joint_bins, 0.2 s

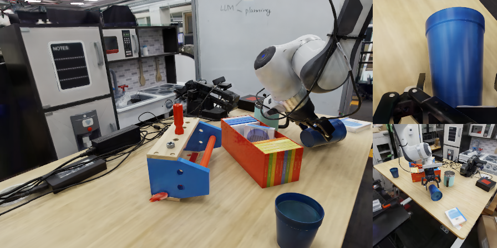R joints -10 40 -3 -120 -52 131 -29, 432 -226 41, -35 -56 -75, -86 50 3, 88. Camera 302 567 360, 61 -70 -36, -76 -64 -5

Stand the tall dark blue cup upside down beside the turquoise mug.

129 128 127 128 128 128 129 255
